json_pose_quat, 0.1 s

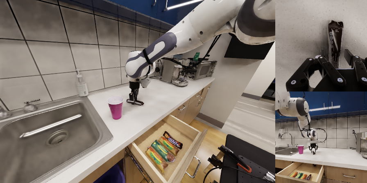R 735 7 206, 0 0 -100, -49 87 0, 51. Camera 313 381 553, 65 -63 -42, -68 -73 3
{"arm": {"position": [0.735, 0.007, 0.206], "rotation": [0.001, 0.256, -0.967, -0.002], "gripper": 0.051}}

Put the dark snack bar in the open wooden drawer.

{"arm": {"position": [0.733, 0.007, 0.208], "gripper": 0.048}}
